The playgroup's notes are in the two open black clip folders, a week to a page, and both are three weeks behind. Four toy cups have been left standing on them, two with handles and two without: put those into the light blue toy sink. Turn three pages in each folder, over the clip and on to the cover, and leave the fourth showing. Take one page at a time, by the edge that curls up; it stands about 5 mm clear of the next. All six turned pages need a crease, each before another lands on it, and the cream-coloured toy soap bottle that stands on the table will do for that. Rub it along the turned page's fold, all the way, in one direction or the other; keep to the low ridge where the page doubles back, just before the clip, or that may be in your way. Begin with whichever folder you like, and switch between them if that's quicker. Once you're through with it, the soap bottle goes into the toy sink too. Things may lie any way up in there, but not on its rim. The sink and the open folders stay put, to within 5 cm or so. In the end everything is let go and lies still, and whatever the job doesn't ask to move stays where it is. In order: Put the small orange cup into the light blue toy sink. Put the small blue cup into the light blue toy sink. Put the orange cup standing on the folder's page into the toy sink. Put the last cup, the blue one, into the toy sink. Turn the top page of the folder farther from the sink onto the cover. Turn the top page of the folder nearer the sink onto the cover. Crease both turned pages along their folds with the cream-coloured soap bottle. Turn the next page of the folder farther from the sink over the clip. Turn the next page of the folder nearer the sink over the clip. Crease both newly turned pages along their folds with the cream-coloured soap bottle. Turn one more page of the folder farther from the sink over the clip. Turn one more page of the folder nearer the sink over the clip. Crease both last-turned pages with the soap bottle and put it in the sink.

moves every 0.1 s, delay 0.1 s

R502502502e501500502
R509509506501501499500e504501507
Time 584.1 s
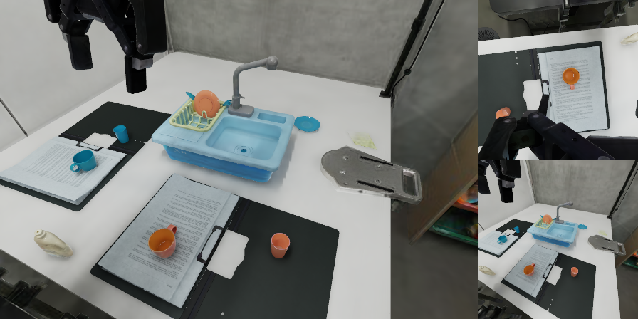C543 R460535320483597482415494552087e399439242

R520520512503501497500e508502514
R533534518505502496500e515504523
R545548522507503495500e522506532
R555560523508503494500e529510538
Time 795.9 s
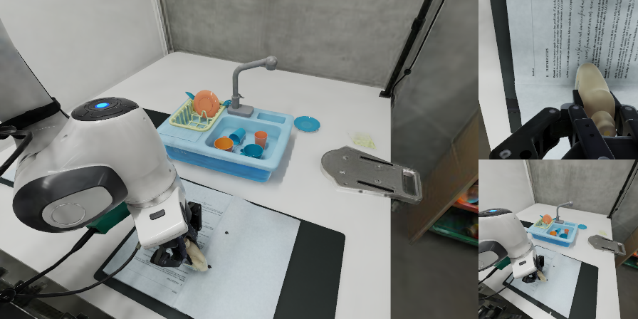C543 R474626315516599496539497592028e418466293

R512509523497502499490
R511509524497502500490
R511509523497502500490
R512509523497502500490
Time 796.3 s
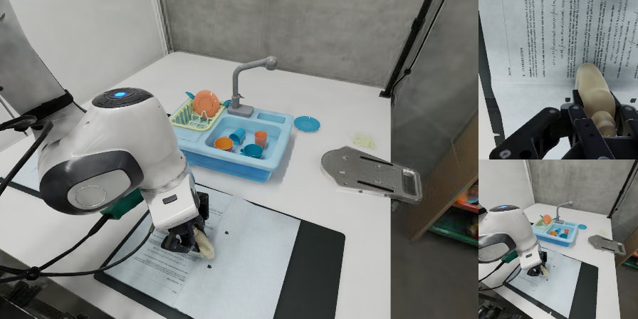C543 R477626321516599496539497592028e417467295

R513509523497502499490
R513508523497502499490
R512508523496501499490
R512508523496501499490
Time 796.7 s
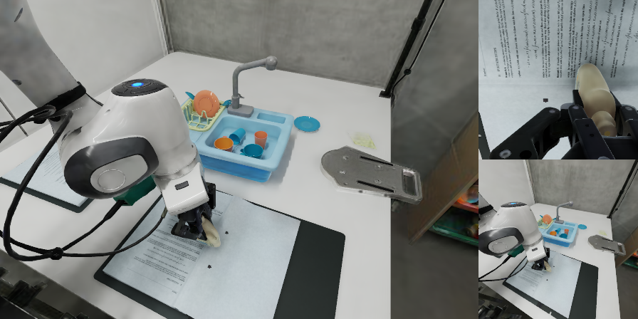C543 R480626329516599496539497592028e416470298

R512508523496501499490
R512508522497501499490
R513508522497501499490
R513508522496501499490
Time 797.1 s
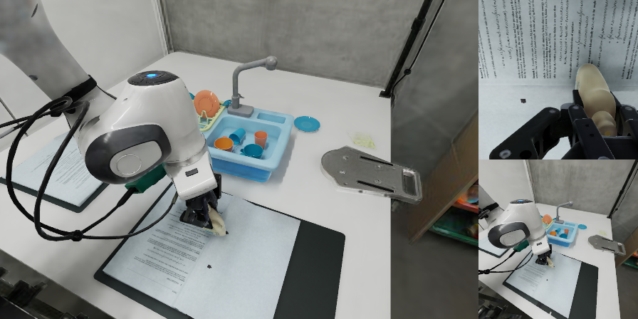C543 R482626335516599496539497592028e416472300

R513508522496501499490
R513508523496501499490
R513508523497501498490
R513508522497501498490
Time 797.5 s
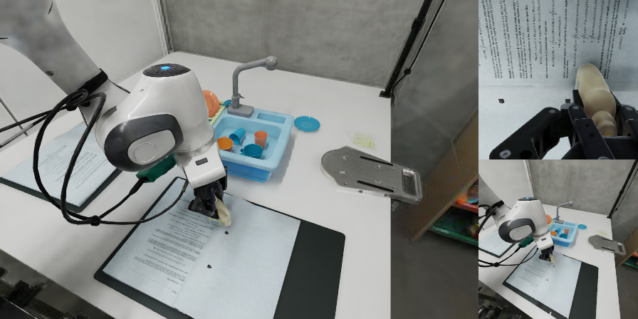C543 R485626342515599497539497592028e416475302

R513508522497501498490
R512508522497501498490
R513507523497501498490
R513507523497501498490
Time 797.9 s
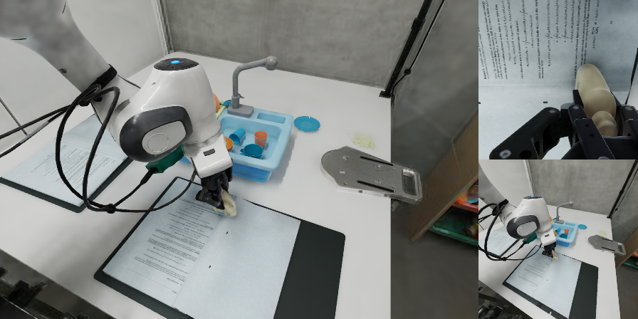C543 R489626350516599498540495592028e417478304

R513507523498501498490
R513507522498501498490
R512507522498501498490
R512507522497501498490
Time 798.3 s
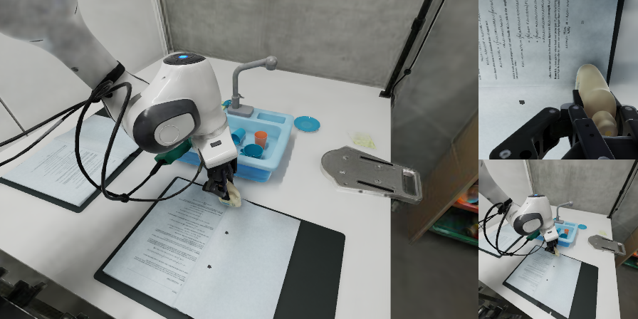C543 R491626356517599500539494592028e417481305

R511500519497501498490
R510494516497501498490
R503481510497499499490
R496470506496497499490
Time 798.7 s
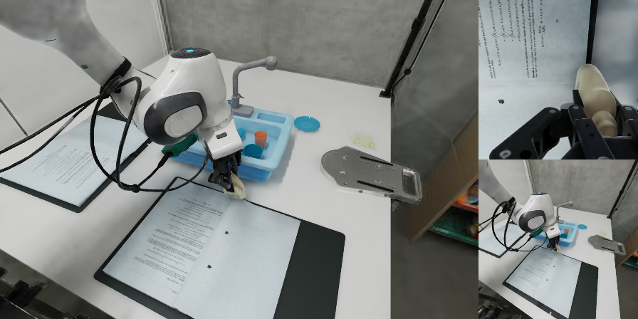C543 R494625362518598501539492592028e417483306

R478474504496490499490
R461480504496484499490
R457489500496484500490
R451494498496482500490
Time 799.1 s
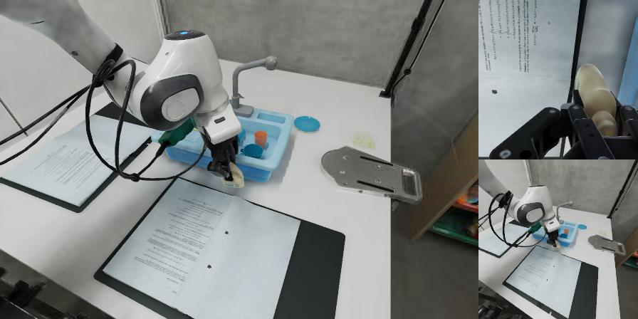C543 R491619365518598502531493595028e415480305

R449497499497480499490
R457497498497482499490
R454496499498480499490
R452495500498479499490
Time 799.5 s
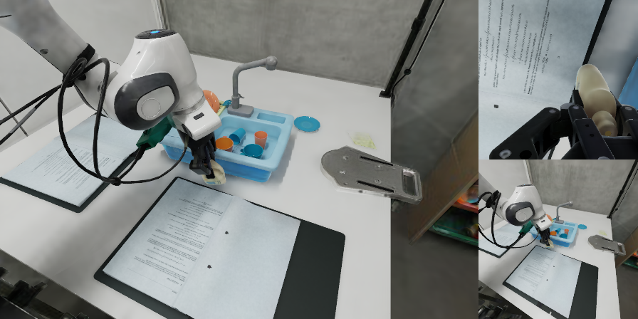C543 R479620368518598503513494599028e410476304

R459495499498482499490
R456495500498480499490
R454495502498479499490
R460496501498481499490
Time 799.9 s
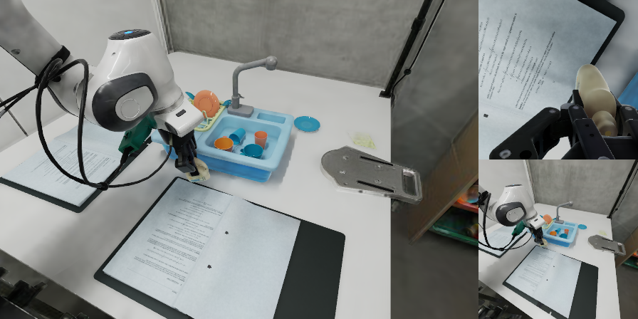C543 R468619370517598506494495600028e407474304

R457496502498480499490
R455496504498479498490
R461497503498482498490
R458497504498481498490
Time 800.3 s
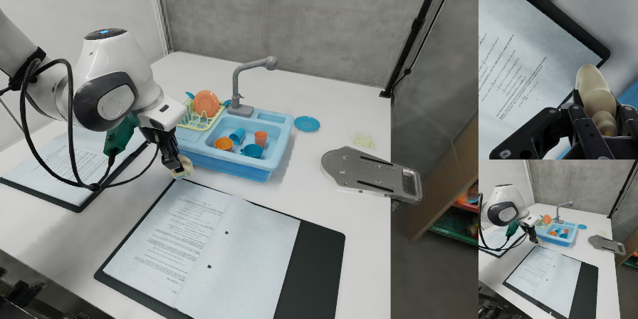C543 R456619374516598509475495597028e405472303

R456498506498479499490
R463498504498481499490
R461498506498480499490
R459498507498479498490
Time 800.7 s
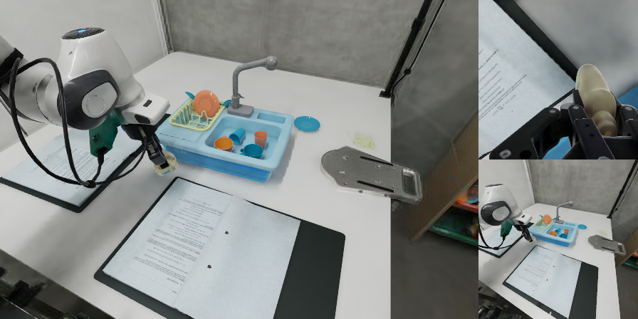C543 R445620378515598512457496590028e402471303

R464498505498482498490
R461499508498481498490
R459500510498479498490
R465500508498481499490
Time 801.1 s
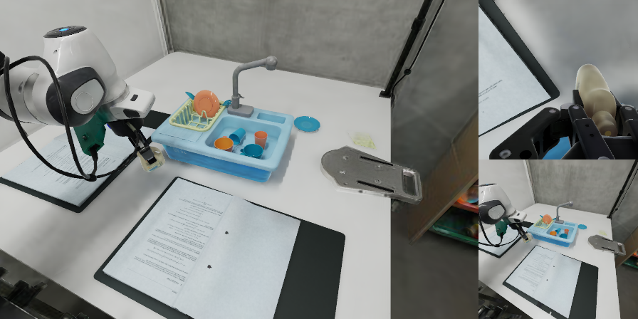C543 R435620382513598514441496581028e400471303

R464500512498480499490
R463501516498479498490
R469501515499482498490
R467503517498481498490
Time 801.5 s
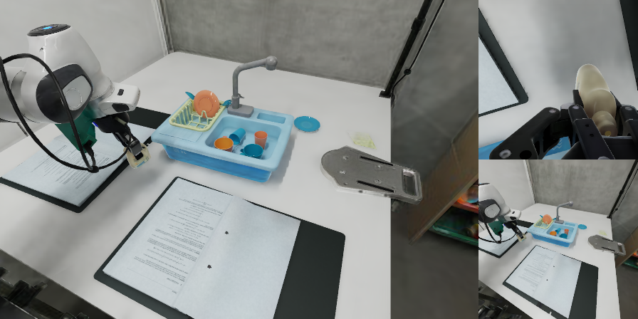C543 R424619386510598516426496567028e398471303

R468505516498481498490
R469507516497482498490
R478509511497487498490
R482510510497489498490
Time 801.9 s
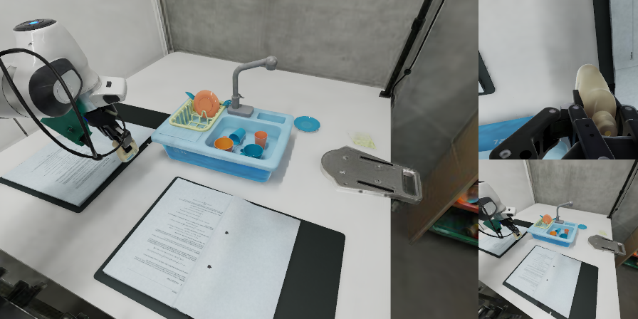C543 R415618391507598519416496554028e397471304

R485511508497490498490
R485511508497490498490
R485510507496491498490
R487510506496492498490
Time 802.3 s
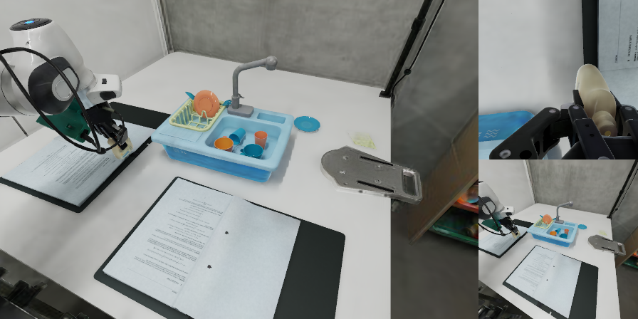C543 R410618394506598519411496545028e396473305

R489510505497493498490
R490510504497493498490
R490510503497493498490
R490510503497494498490
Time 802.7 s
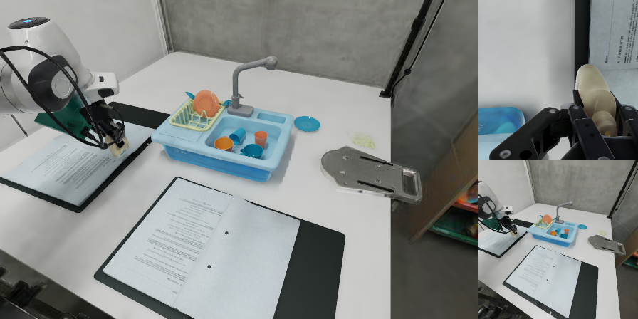C543 R407618396505598520409497540028e396474305

R492510502497496498490
R495510500497497498490
R496510499497498498490
R497510498496498498490
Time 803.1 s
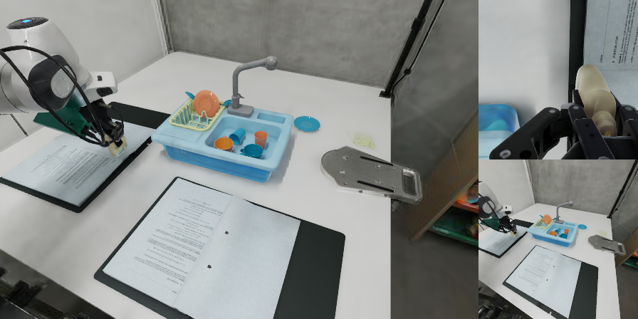C543 R406619397505598520407497538028e396474306

R497509498497498498490
R497509498497498498490
R497508499498499499490
R497506500
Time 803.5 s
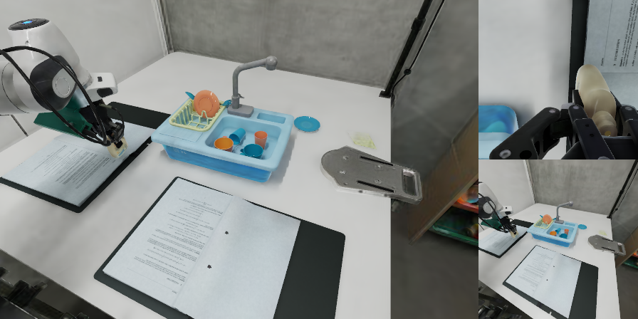C543 R406620397505598518407498536028e396475306

R499503500
hold
hold
R501498500
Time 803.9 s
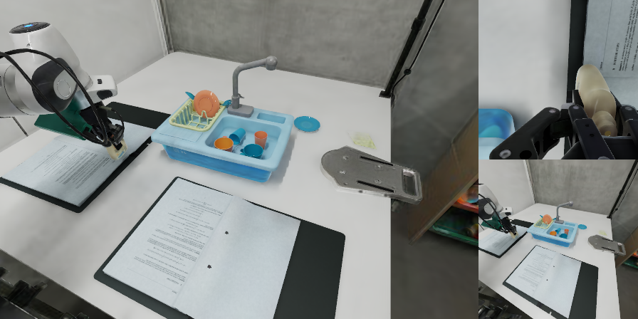C543 R405621397505598517407499536028e396476307

R501498499
R501498499
R501499499
hold
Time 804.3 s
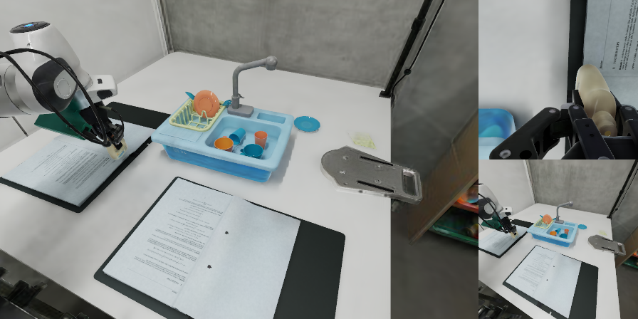C543 R405621397506598517407499536028e396476307

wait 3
R500506499498500502490
R500513499496499503490
R500516500496499504490
R499518503497499505490
R499518505498499504490
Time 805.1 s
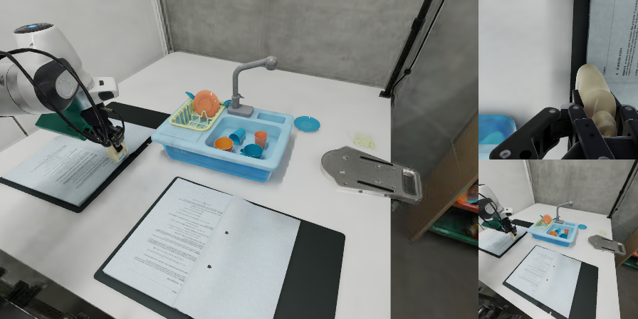C543 R405623396505599514407500537028e396477307

R499517505499499504490
R496514506500499503490
R492511507500498503490
R487508509501498503490
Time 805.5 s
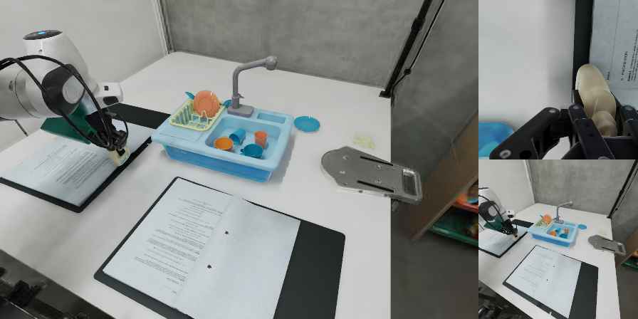C543 R406626396504599512407499537028e397479309

R482508509500499503490
R478508510
R475508511
R472508512
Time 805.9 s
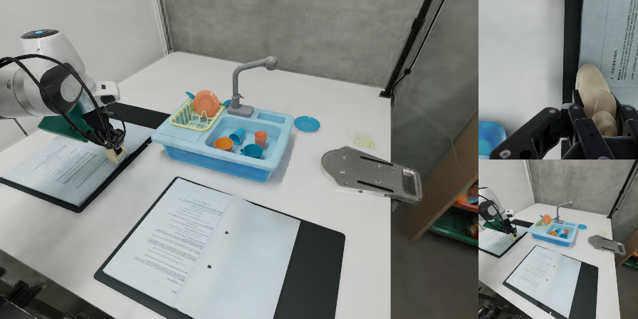C543 R402626398503599512407499536028e396480309

R472508513
R472508513
R474508512
R475508512
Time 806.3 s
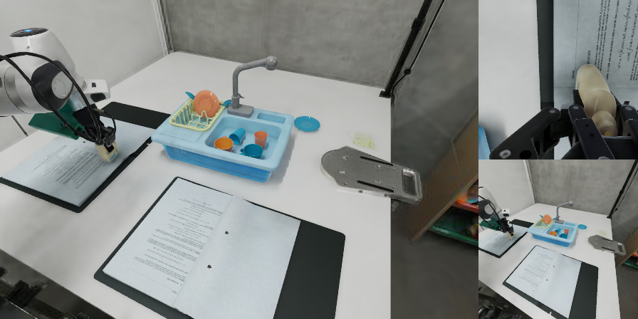C543 R395626400503599512406499535028e393481310

R475508512
R475508512
R475508512
R475508513
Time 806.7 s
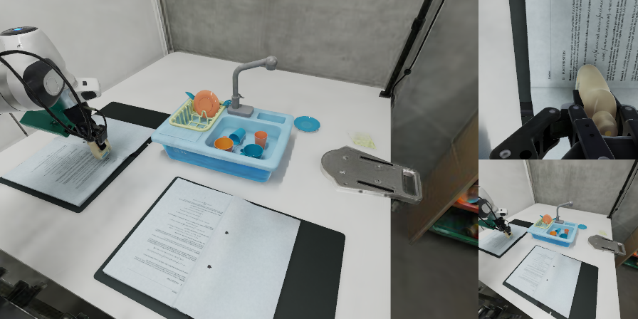C543 R387626403503599512406498535028e389483311

R476508513
R476508513
R476508513
R477508512
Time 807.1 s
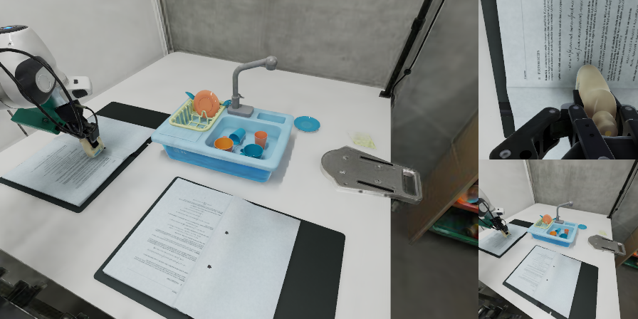C543 R381627405503599512406498535028e386485312

R477508512
R477508512
R476508513
R476507513
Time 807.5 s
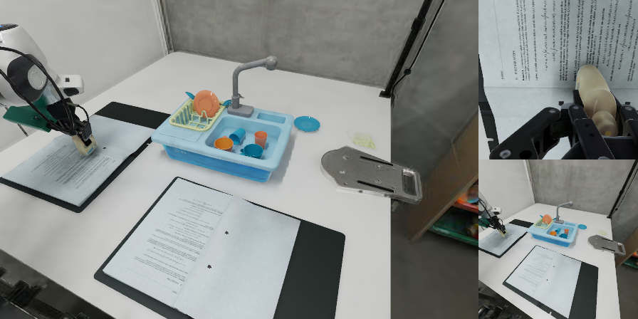C543 R374627408503599512406498535028e383487312

R476507513
R477508513
R477508513
R477508513
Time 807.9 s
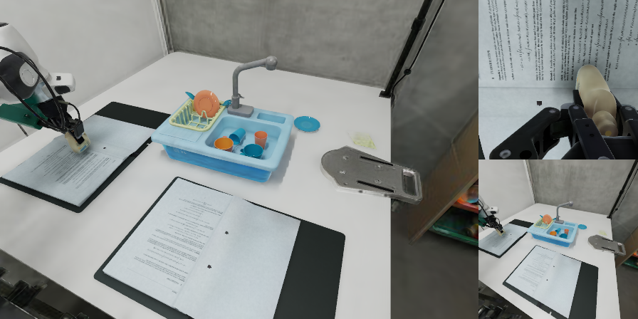C543 R367627410503599512406498535028e380489313

R477507513
R476508513
R476508513
R476508513
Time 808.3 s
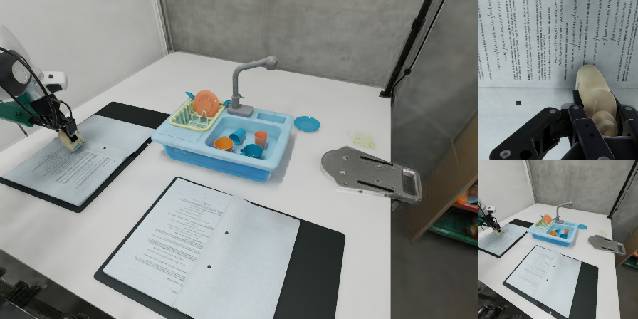C543 R361627413503599512406498535028e377491313

R476508514
R476508514
R476508514
R476508514
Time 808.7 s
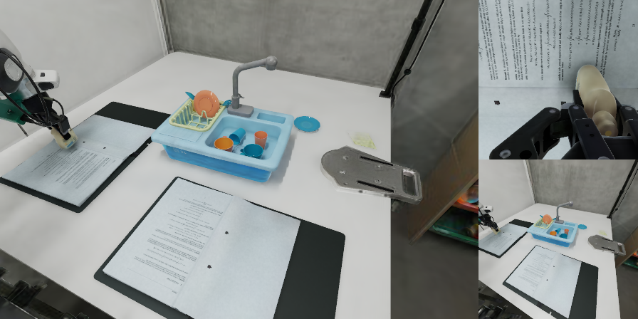C543 R353627416503599512406498535028e373495314

R476508513
R476508513
R476508513
R476508514
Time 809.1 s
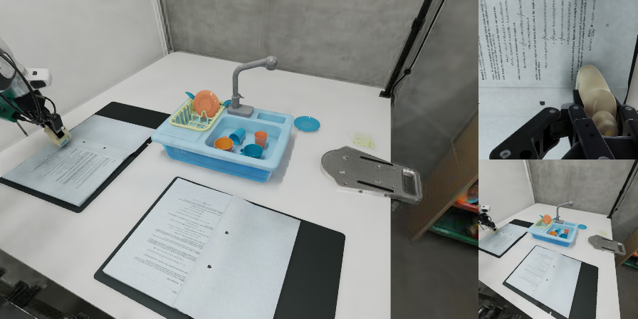C543 R347627418503599512406499535028e371498314

R476508514
R476508514
R476508514
R478503513
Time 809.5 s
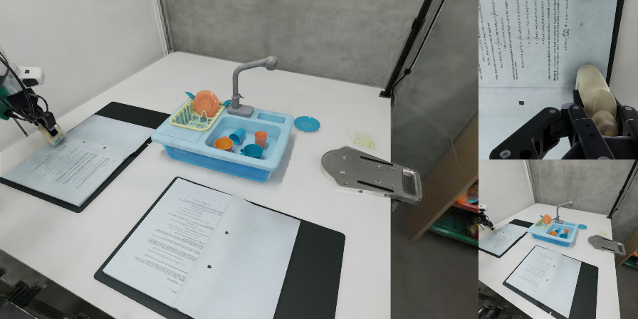C543 R341627421503599512406499535028e368502314

R480498512
R487484510
R492473507
R497477505
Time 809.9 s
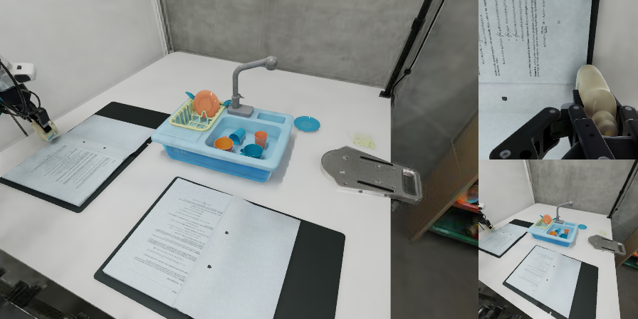C543 R335623424503599513406499535028e366504314

R499484501
R500493498
R499499496
R499502496
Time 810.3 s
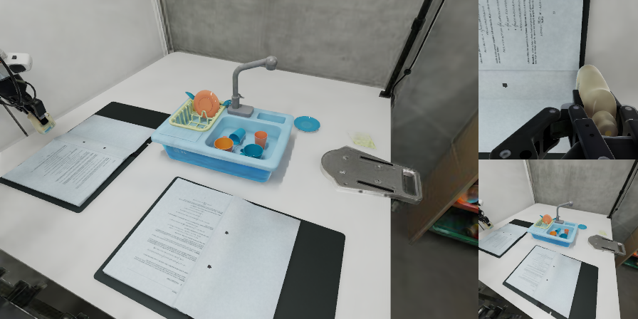C543 R335618425503599514407498536028e366502314

R500502496
R500502497
R501501498
hold
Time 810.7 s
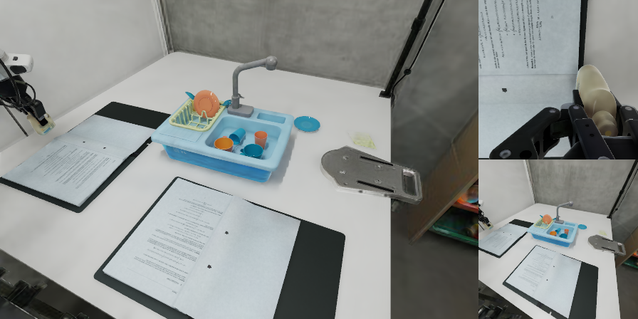C543 R335619424502599512407497537028e366502314

hold
hold
hold
hold
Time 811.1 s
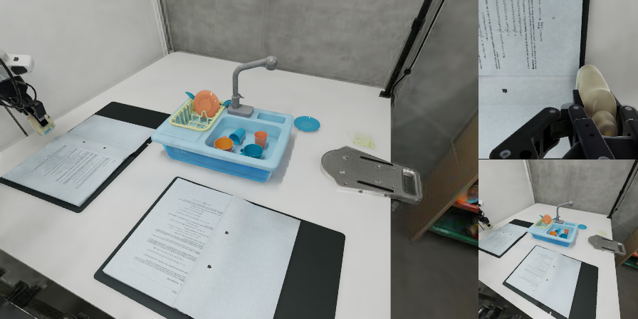C543 R335619424502599512407497536028e366502314

R509499488500503500490
R518499476500506501490
R526499466500509501490
R522497469500509501490
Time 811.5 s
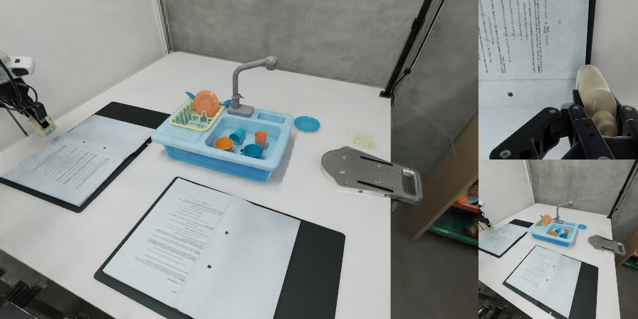C543 R337620421502599512408497538028e366499313

R523495465500510501490
R524494462500511501490
R526495458500512502490
R521495465500510501490
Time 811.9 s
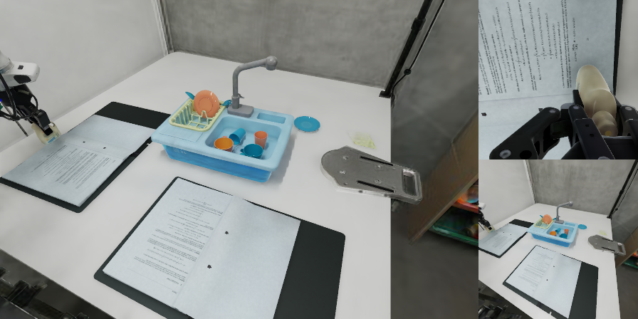C543 R346620411502599511412497547028e368489310

R521495464500510501490
R522494463500511502490
R524495460500512502490
R519495469500509502490
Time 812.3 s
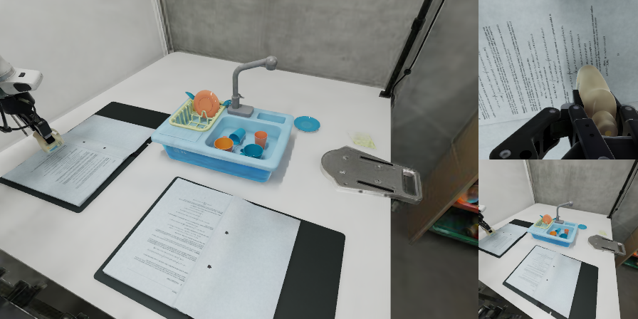C543 R352621402503600509416497554028e370482307

R520494468500510502490
R521494467501511502490
R524494464501512502490
R518494471501509501490
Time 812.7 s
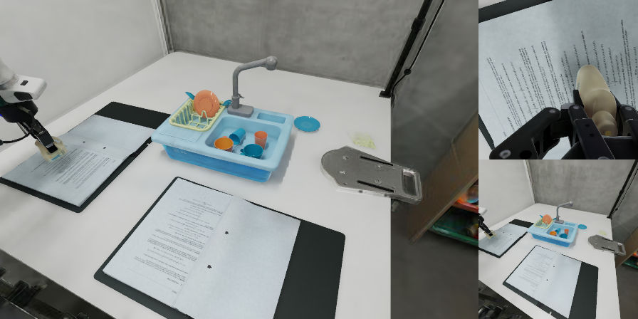C543 R360621392502600508421497561028e372476304

R518494470501509501490
R519494469501510502490
R522494466501512502490
R518494474501510502490
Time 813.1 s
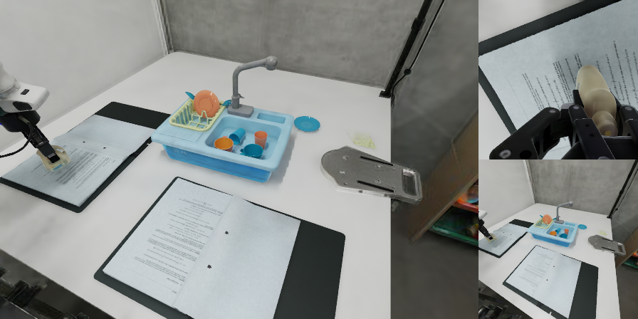C543 R367621382503600507426497568028e374471301

R519494473501510501490
R519493472501510502490
R522494468501511502490
R517494476501509502490
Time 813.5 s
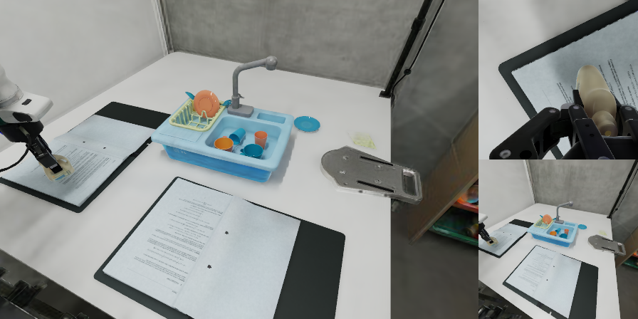C543 R374621372502600505433498574028e377467298

R518494475501510502490
R518493474501510502490
R521494470501511502490
R515494477501509502490
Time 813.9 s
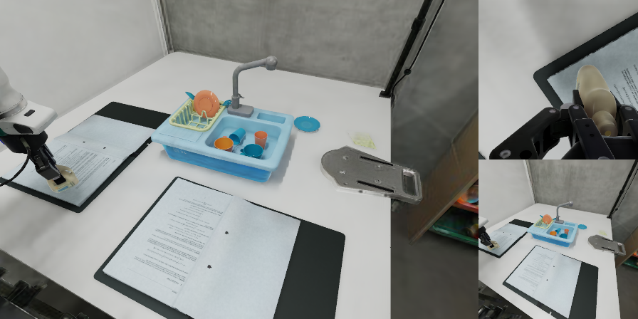C543 R382621362502600504440498580028e380463296

R516493477502510502490
R516493476502510502490
R519494472502511502490
R514494479502509502490
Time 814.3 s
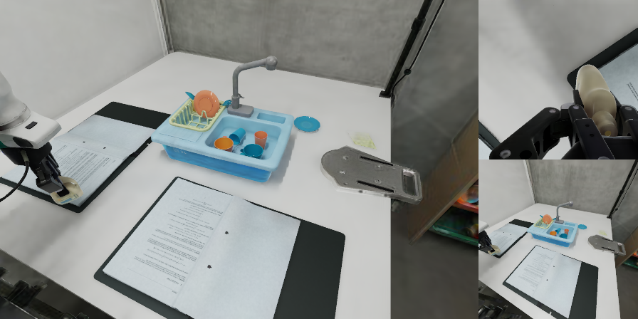C543 R389621353502600503447499585028e383460293

R515493478502509502490
R516493477501510502490
R520493473501511502490
R515493481502508502490
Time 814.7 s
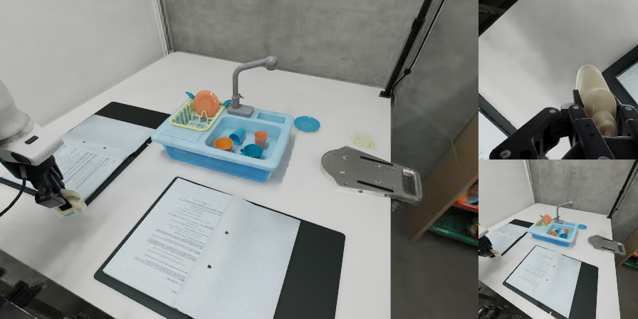C543 R396621343502600501456499590028e387458291

R511503487502507502490
R508514492503505502490
R504521499503503502490
R501526505
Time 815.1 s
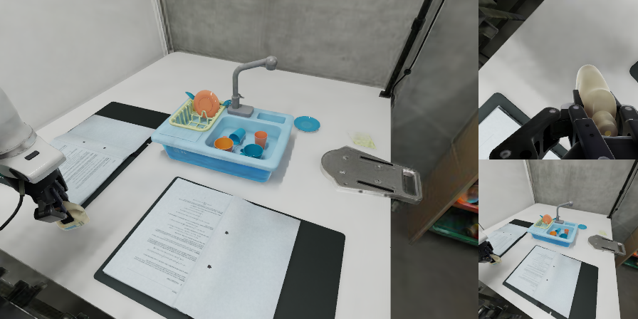C543 R401622335501600501463499593028e392457290

R499525510
R497522513
R496519517
R496517519
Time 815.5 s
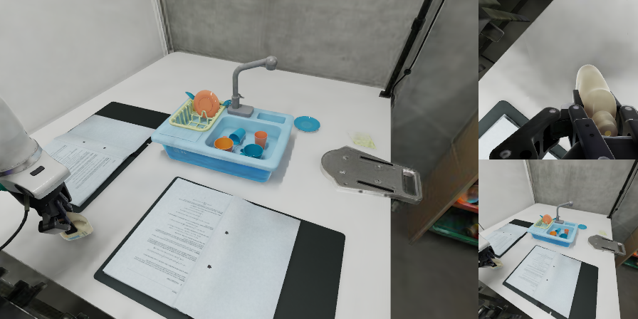C543 R402627332501600501464499593028e395461294

R496513519
R497510519
R497508518502500501531
R497507518502500501531
